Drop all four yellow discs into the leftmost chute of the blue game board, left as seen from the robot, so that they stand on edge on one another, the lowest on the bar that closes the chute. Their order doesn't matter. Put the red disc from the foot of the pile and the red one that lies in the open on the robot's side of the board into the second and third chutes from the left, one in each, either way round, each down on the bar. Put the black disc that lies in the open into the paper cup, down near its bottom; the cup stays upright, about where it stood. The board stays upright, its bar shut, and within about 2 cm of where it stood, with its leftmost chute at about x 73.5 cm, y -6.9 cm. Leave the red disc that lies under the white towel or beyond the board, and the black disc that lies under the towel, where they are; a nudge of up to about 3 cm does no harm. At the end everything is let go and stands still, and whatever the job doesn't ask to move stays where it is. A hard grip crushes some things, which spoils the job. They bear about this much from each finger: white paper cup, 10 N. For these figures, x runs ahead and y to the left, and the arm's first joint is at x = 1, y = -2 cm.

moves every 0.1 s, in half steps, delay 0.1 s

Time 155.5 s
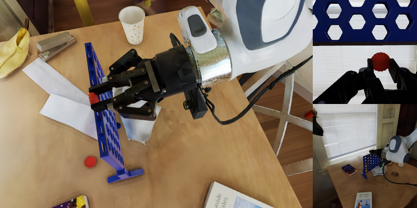C564 R472573292406520474526500404030e595476359

R496502500
hold
hold
hold
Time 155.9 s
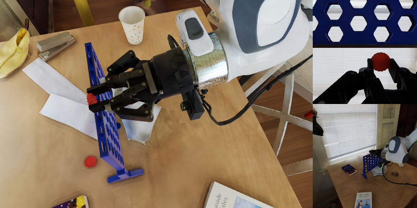C564 R471574292405520474526501403030e594477358

hold
R498502500
R494508498
R494510498
R494512500
R496510500
R498508500
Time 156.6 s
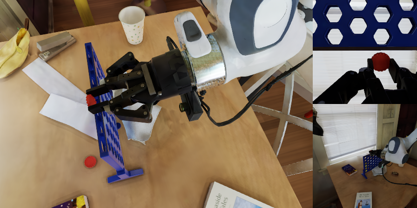C564 R470575292405520474526500403030e593477358

R498504498
R498504498
R496504498
R496504498
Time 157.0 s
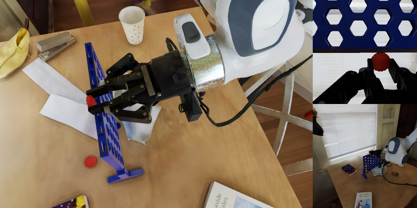C564 R470576292405520474526500403030e592477358

R498506500
R500506500
R504508502
R508508502
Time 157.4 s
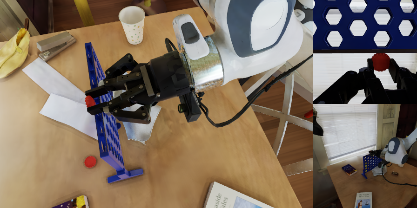C564 R470576292405519474526500403030e591478358

R508508502
R508508504
R508508504
R508508504
R508508504
R508508504
R508508504
R508508504
R508508504
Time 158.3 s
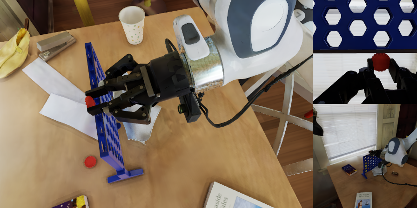C564 R470576292405519474526500403030e591478358

R508508504
R508508504
R508508504
R510496504
R512486506
R512486506
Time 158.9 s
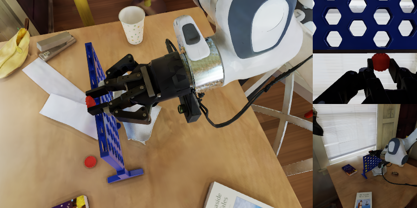C564 R470576292405519474526500403030e591478358

R512486504e516490509
R508486504e514492507
R506486502
R500490502
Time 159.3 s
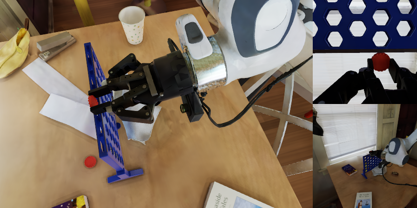C564 R471576292405519474526500404030e592477358

R492490500
R492492500
R492496498
R492496498
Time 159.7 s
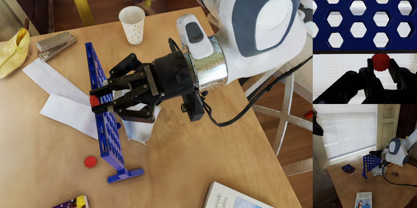C564 R472576292405520474526500404030e592477358

R492498498
R492498498
R490498496
R490498496
R488498496
R490498496
R490498496
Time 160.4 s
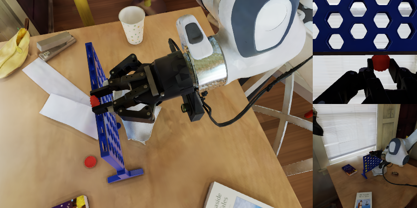C564 R472577293405520474526500404030e592477358

R494498496
R496498496
R496498496
R494496496
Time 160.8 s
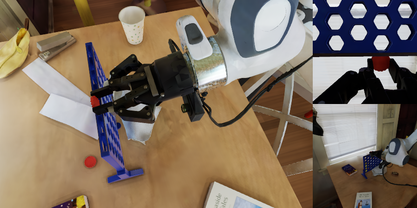C564 R472577293406520474526500403030e592477358

R494496498
R494496498
R494496498
R494494498
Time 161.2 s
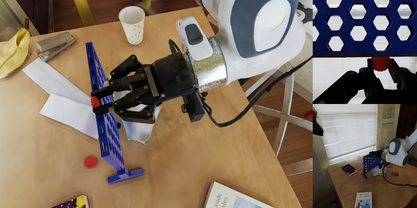C564 R472578293406521474526500404030e592477358

R494494496
R494494496
R496496496
R498498498
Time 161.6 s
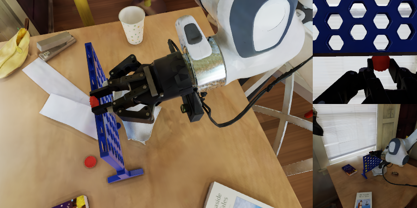C564 R471577292405520474526499403030e592477358

hold
hold
hold
R498500500502500500517
R498500500502500500517
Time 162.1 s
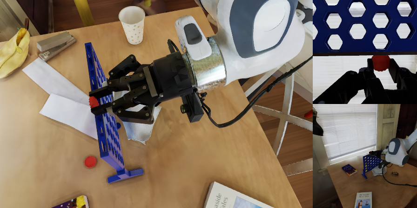C564 R471577292405520474526499403030e592477358

R498500500502500500517
R500500500502500500510
R512498504
R522498507
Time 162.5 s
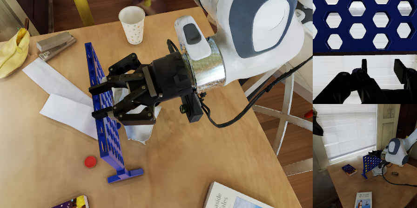C564 R471577292405520474526499403047e592478358

R544494512
R565488520e541474530
R577482525505500486500e548464558
R585478527509500472500
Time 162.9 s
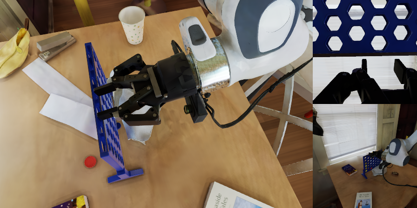C564 R474577292406521475526499403047e593477359

R585480529514500457500
R581478533516498451500
R577478533516496451500
R573482529514494457500
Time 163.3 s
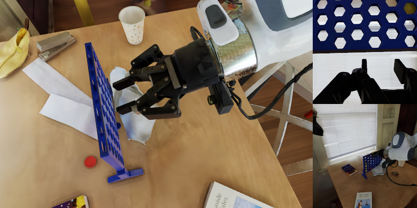C564 R483576295410539478523498403047e597472368

R567490524513492464500
R561496520513492469500
R553500518511492476500
R547502516509492480500
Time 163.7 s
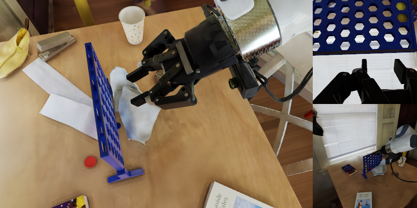C564 R489573297418554480522498403047e599470377

R545502516507492482500
R543502516507492482500
R541500516507492484500
R535500515505490486500
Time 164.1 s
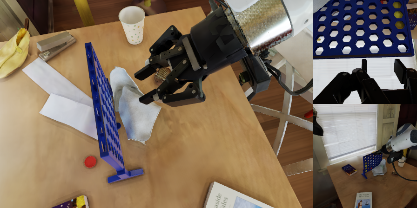C564 R493573298422560482522499402047e600469380

R531500513504490490500
R524502511504490492500
R522502509504492494500
R522504507504492494500
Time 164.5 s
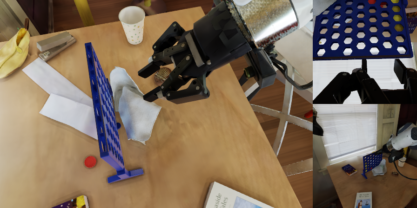C564 R494573298424563482522499403047e600469383

R520504507504492496500
R518502507502494496500
R512500506
R508498502
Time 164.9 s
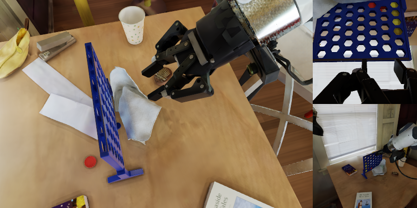C564 R496573299426564481525500403047e601468384

R504498498
hold
R500502496
R498502496
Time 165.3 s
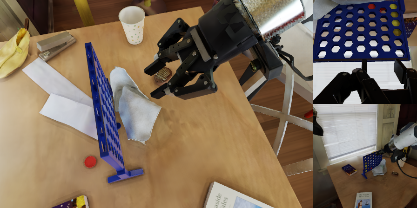C564 R497573300426565480526499403047e601468386

R496502498
R496502498
R496502498
R496502498
R496502498
R496502498
R496502498
R496500498
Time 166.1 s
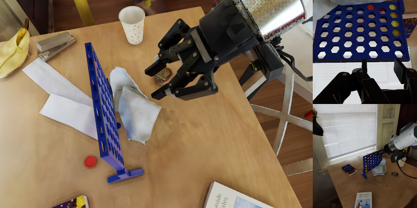C564 R497573299427565480526500403047e601468386

R496498498
R496498498
R496498498
hold
hold
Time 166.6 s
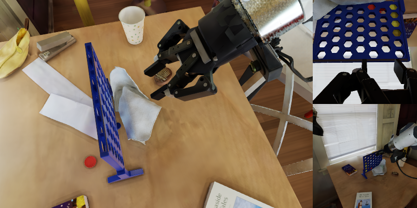C564 R497573299426565480526500403047e601468385

hold
hold
hold
hold
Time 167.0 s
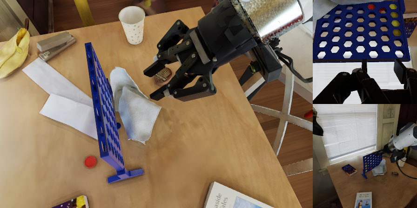C564 R497573299426565480525500403047e601468385

hold
hold
hold
hold
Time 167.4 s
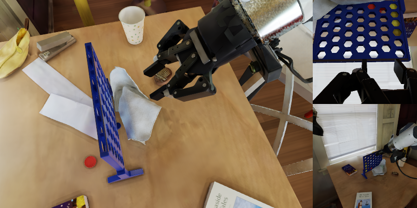C564 R497573299426565481525500403047e601468385

hold
hold
hold
hold
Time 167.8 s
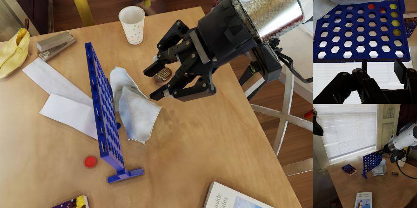C564 R497573299426565481525500403047e601468385

hold
hold
hold
hold
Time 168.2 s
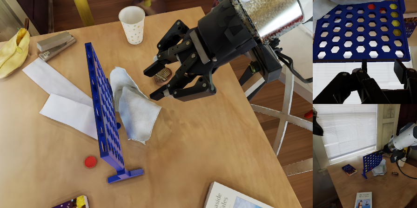C564 R497573299426565481525500403047e601468385

done
